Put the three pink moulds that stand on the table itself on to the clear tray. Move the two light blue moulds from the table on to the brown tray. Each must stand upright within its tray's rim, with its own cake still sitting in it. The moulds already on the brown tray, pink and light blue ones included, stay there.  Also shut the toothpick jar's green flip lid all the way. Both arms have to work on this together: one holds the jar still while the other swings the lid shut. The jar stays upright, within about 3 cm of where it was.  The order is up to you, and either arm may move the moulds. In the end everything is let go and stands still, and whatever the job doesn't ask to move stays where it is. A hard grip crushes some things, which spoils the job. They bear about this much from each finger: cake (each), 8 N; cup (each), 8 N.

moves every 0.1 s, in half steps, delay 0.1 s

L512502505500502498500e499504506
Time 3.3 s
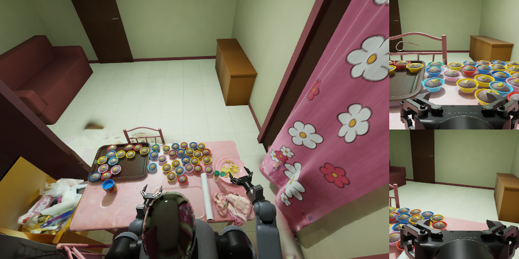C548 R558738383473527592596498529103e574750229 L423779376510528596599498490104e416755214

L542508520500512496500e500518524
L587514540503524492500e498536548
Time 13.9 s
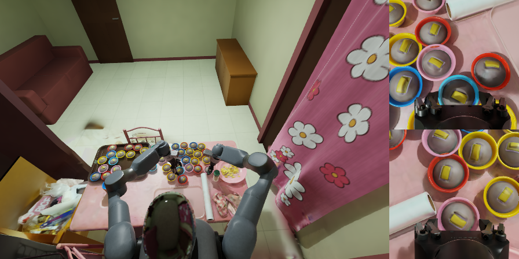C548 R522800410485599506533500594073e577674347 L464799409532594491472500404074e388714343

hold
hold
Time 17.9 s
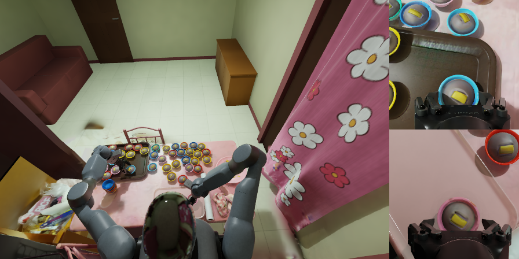C548 R489799353486599509552500585088e559656350 L366796412533594508523500403074e358702321

Re486490501 L500508500500500500515
Re486490501 L502502502500500500511
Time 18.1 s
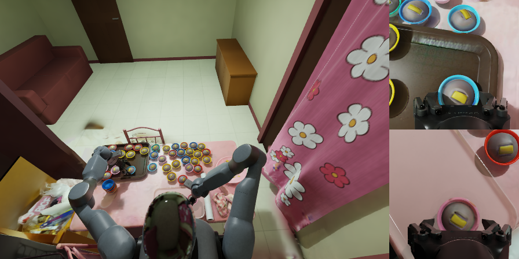C548 R489799353486599509552500585089e559656350 L366798412533594508524500403081e358702322

hold
hold
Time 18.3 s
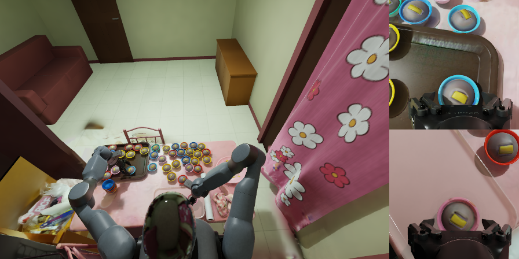C548 R489799353486599509552499585089e557655350 L366798412533594508524500403088e359702322

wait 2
R500472500 L500474500
R500444500 L502446500
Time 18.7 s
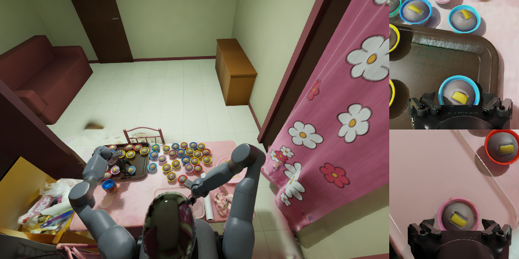C548 R489799353486599509552500585089e558654350 L366797412533594507524499403088e358702322

R495426534502492504492 L532424507502498500496
R494422562503486508492 L565422510502496500500
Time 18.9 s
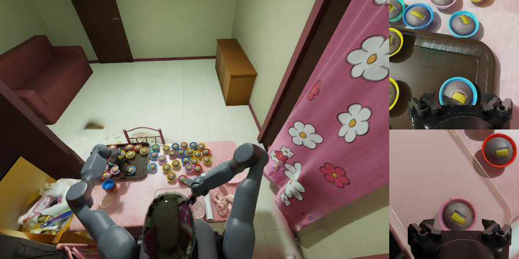C548 R489792353485599508551501586088e560649347 L366791413533594508525499403088e357700320

R498450606507486511494e517464471 L603452513502498500500
R497480622507482513500e501490494 L619482515502496500500
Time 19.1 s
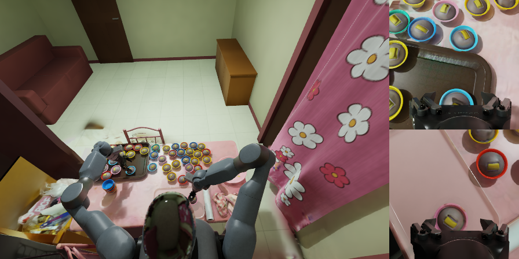C548 R488786360481598508545502589082e563645343 L374784414532594509528500404085e355697319

R504496633507482513500 L626496509500494500500
R502498631507482513500 L628496510500494498500
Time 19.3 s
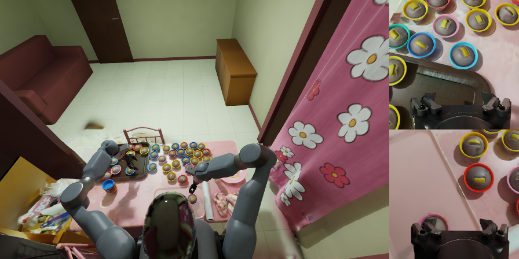C548 R488784372476597508537502593081e563645343 L385783416532594511531500405085e356696319

R504500631507482513500 L602518507
R502498629507482513500 L572540506498500500500e520510524
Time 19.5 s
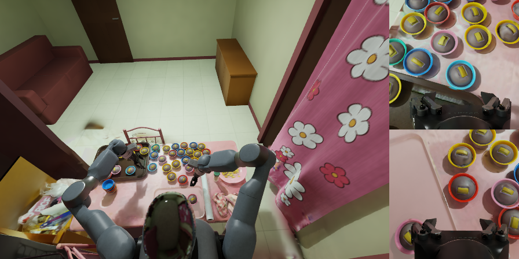C548 R488784384470595507530502595081e563648344 L398783417532594512533501406085e357697321

R504498631507482513500 L530532501e511502515
R504498631507482513500 L506510499
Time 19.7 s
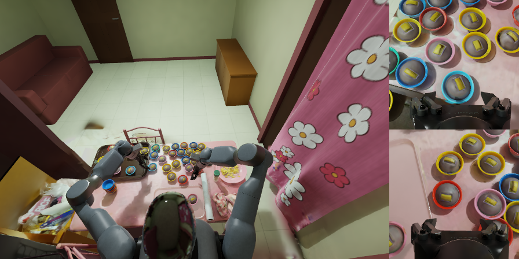C548 R487783397465593506522502598081e562651347 L404787418532594511533500406085e359698323

R497520604505488509500e485568533 L494498501
R487540573504494504500e483572533 L496498502
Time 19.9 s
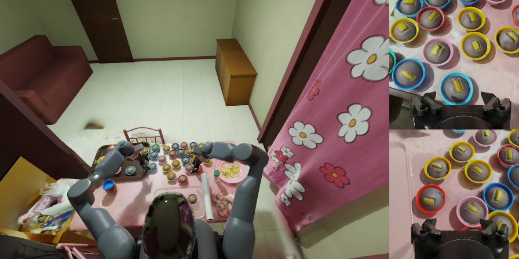C548 R487784408461592506515500599081e560657350 L405788418532594511533499406085e359698324

R483530531
R495508514
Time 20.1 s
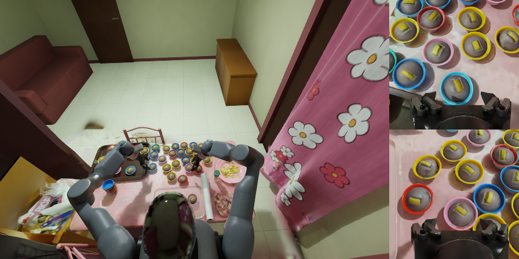C548 R486788414459591505513500599081e558663353 L404788418532594511533499406085e359698324

R497496506
R496498502
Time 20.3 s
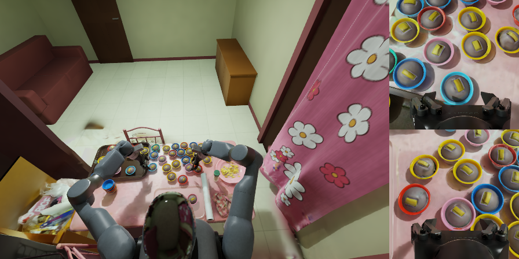C548 R486789415459591506513500599081e558664353 L404788418532594511533500406085e359698324

hold
hold
hold
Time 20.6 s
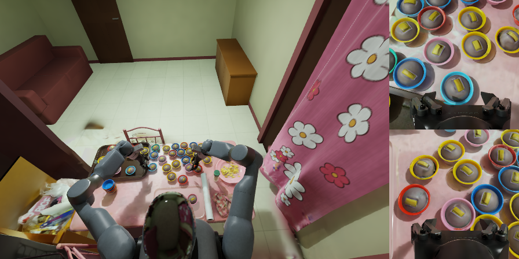C548 R486788415459591506513500599081e558664353 L404788418532594511533500406085e359698324

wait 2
R490522501 L508522503
R480542504 L513544507
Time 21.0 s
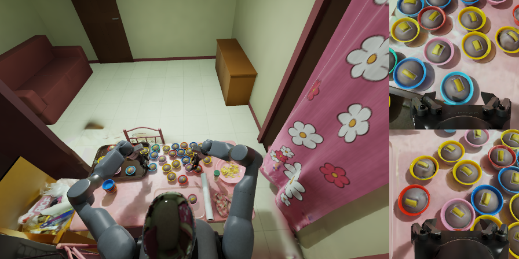C548 R485789415459591506513500599081e557664354 L404788418532594511534500406085e359698324

R480546500 L520548504
R484536505 L516540503
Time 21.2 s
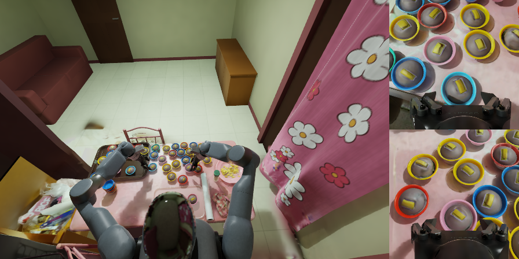C548 R483794415459591505513500599081e555667355 L405793419532594511534500406085e361700325

R487530507500500500495e499536508 L514534503500500500495
R488530505500500500495e503538506 L514534501500500500495
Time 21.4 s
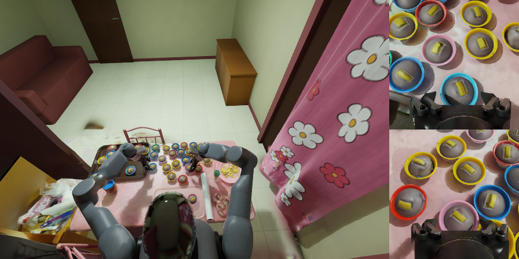C548 R481797415459591505512500599081e554671356 L406796420532594511534500406084e362702326

R494518501500502502495 L512520501500502498495
R502506502500502500495 L506506499500502498495
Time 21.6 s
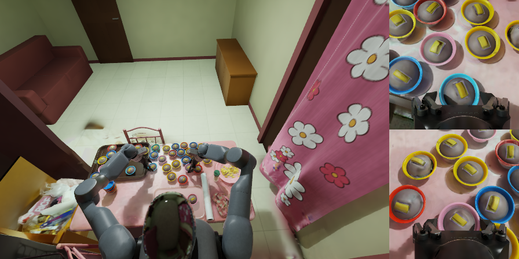C548 R480800415459591505512500599077e554674357 L407799420532594511534500406081e363703327

R504500502500500500495 L504500500500500500495
R502500502500500500495 L504500498500500500495
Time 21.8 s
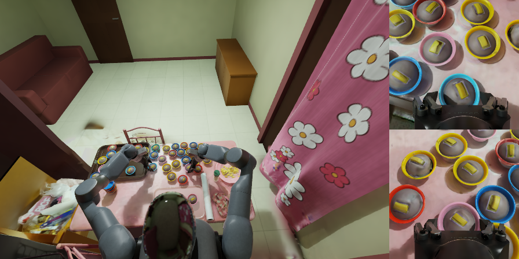C548 R480800416459591505513500599074e554675357 L407800420532594511534500406078e363703327

R502500502500500500495 L504500498500502500495
L504500498
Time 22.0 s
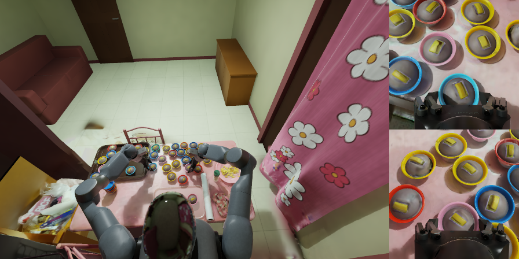C548 R480800416458591505513500599071e554675357 L408800420532594512534500406075e363703327

hold
hold
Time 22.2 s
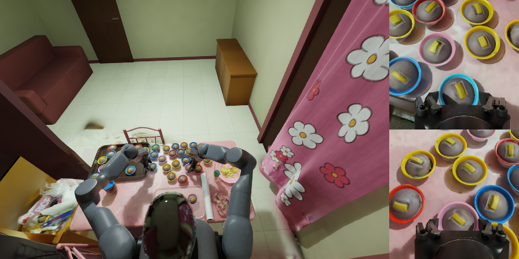C548 R480800416458591505513500599070e554675357 L408800420532594511534500406074e363703327

R500486500 L502484500
R500470500 L502470500
R500448502 L500450502
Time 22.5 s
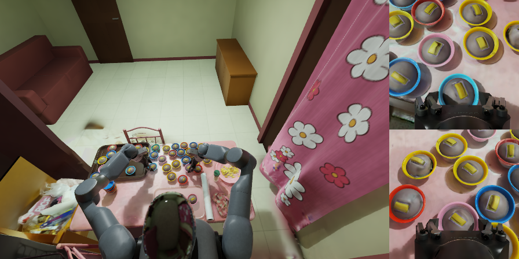C548 R480799415459591505512501599070e555674357 L408798419532594511533500406074e363702327

R500434502 L498438502
R498438502e525472486 L500440504
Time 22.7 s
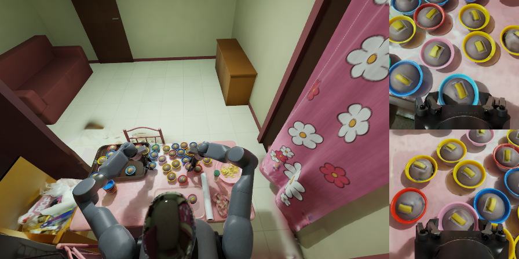C548 R480794416459591505513501599070e556671356 L408793419532594511533499406074e362700326

R498446502e523480488 L502448502
R498470500 L500474500
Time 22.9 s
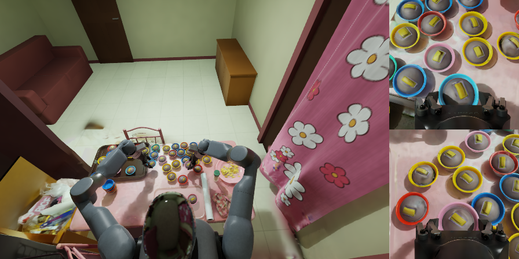C548 R480788416459591505513500599070e558668355 L408787420532594511533500406074e361698326

R498486502 L498490502
hold
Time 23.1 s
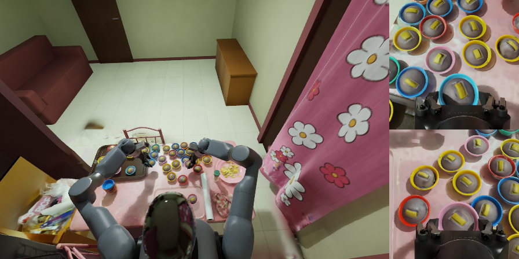C548 R480785416458591505513500599070e559667354 L408785420532594511533500406074e361697326

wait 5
R494500473 L473500514500496500500
R487500449 L445498527500492500500
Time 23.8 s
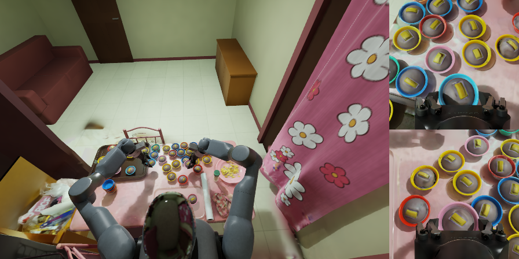C548 R480785415459591505513500599070e559666354 L407785420532594511534500406074e361697326

R472500411 L412498544500486500500
R466500390 L395498555500482500500
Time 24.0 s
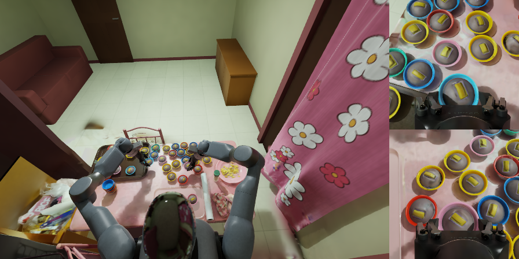C548 R479785409459591506513499599070e561665352 L401784423532594512536499407074e362697327

R463500376e540494482 L382506558500480502500
R465498374e536500483 L382514558502482502500
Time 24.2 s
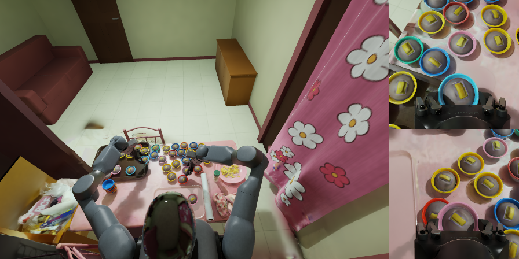C548 R476785399459591506514499599070e565663351 L390784429531594514542499409074e365697330

R463498374 L426548536500488500500
R465500374 L463582511498492500500
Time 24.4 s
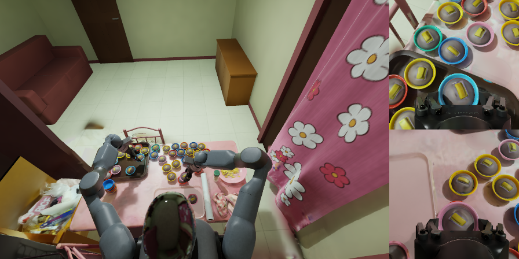C548 R472785387459591506514499599070e568663349 L381786434530594516546500411074e369699334

R465498376 L492572497
R465498376 L496544500
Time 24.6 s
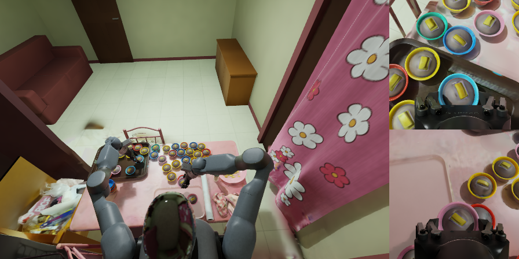C548 R469785375459591506514499599070e569663348 L378795434530594515547499412074e373703337

R468514383 L498516504502498500515
R472532387e466510519 L504508502502498500515
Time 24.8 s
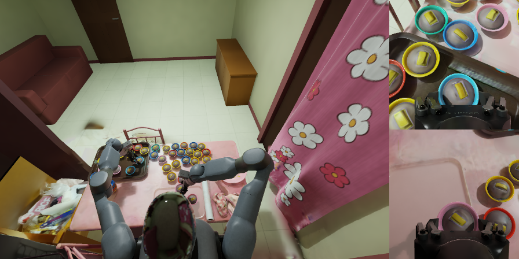C548 R466785364459591507514499599070e569663349 L377798435529594516548500412076e375705337

R484556428e458520524 L506502501500500498511
R497574470 L504502498
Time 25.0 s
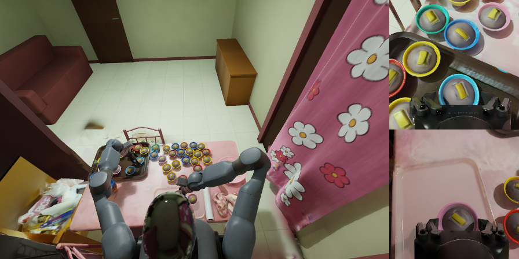C548 R463788354458591506513500599070e566665350 L377798435529594516548500412086e374705337

R504562498
R502540498
